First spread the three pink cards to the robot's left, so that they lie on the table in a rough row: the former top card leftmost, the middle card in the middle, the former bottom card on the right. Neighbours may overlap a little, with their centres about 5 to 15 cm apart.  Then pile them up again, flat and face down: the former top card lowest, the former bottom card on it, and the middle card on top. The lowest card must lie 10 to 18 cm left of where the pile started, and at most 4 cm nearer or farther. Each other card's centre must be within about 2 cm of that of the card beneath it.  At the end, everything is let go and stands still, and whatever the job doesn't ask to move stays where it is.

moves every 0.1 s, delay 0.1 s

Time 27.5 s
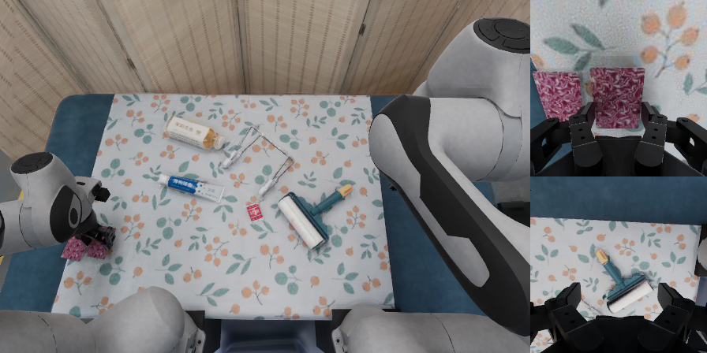C567 R558646315498600499501500400085e558559197 L380713289495596472598500481052e417556253

hold
L489500500
L479501500500501500490
L469503500
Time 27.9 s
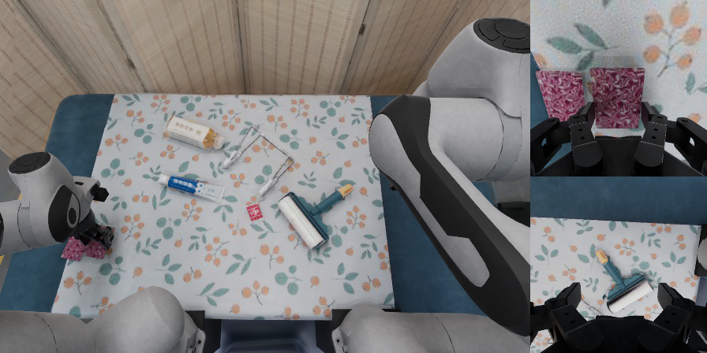C567 R558646315498600499501500400085e558559197 L377712289495596473598500481052e416556253

L471505499
L476504500500501500490
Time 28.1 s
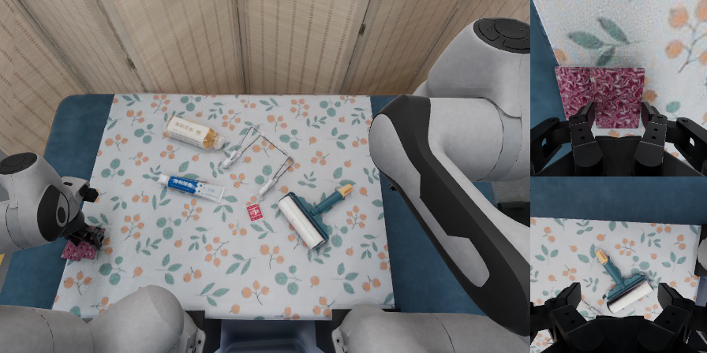C567 R558646315498600499501500400085e558559197 L372713289495596472598499480052e414557254

L480502501
L488502500
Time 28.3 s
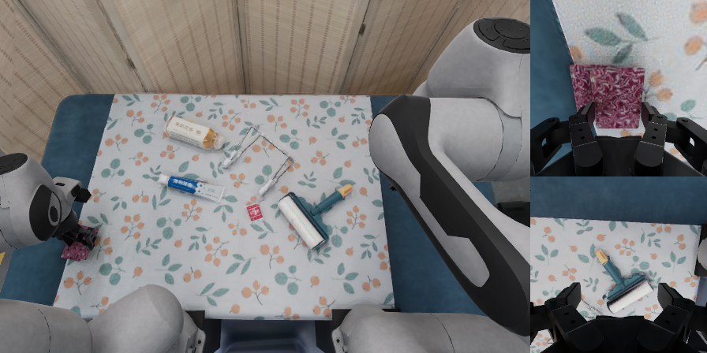C567 R558646315498600499501500400085e558559197 L367713289495596472598499480052e412558255

L491504500
L492506500
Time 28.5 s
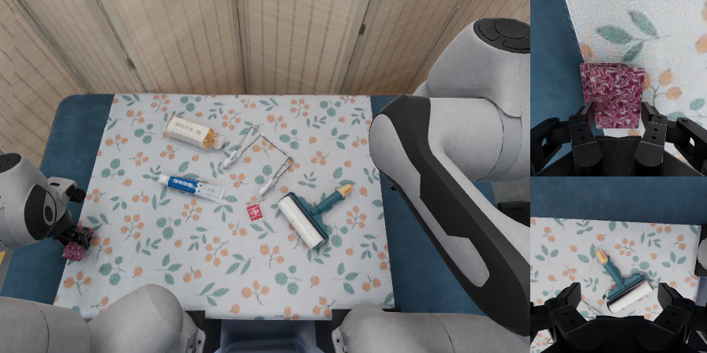C567 R558646315498600499501500400085e558559197 L365714289495596472598499480052e411558256

L490506501
L491506500
